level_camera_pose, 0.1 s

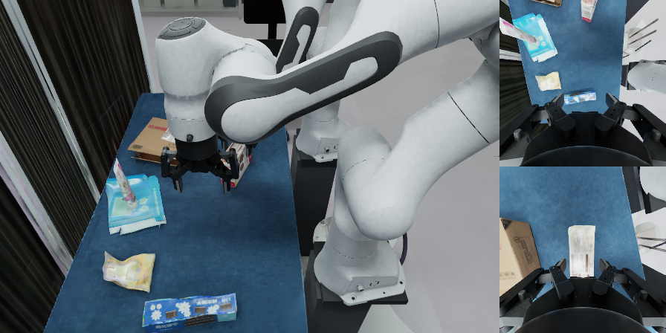R -42 755 869, 1 100 -1, 93 -1 -38, 70. L -95 537 501, 0 100 0, 100 0 -3, 85. Camera 847, 0 69 72, 100 0 0
R490689467501600499593499462070 L476634375500600500600500497085

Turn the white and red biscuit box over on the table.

R489691467500600499593499463066
